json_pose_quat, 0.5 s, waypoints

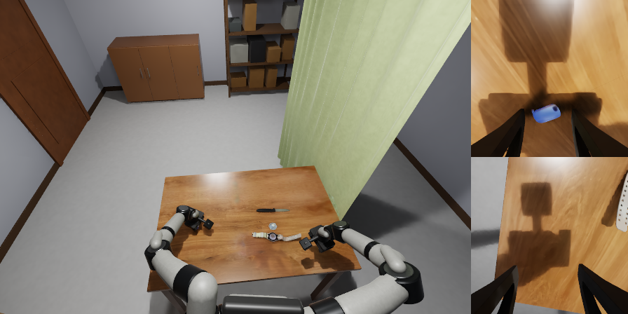R 350 -314 137, -1 -1 -100, 92 40 -1, 53. L 497 301 14, -1 0 -100, -92 40 1, 42. Camera -118 49 1195, 70 3 -71, 3 -100 -1
{"right": {"position": [0.350, -0.314, 0.137], "rotation": [0.002, -0.547, -0.837, 0.005], "gripper": 0.053}, "left": {"position": [0.497, 0.301, 0.014], "rotation": [0.001, 0.548, -0.836, -0.004], "gripper": 0.042}}

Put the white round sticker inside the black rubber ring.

{"left": {"position": [0.498, 0.300, 0.012], "rotation": [0.000, 0.548, -0.836, -0.002], "gripper": 0.032}}
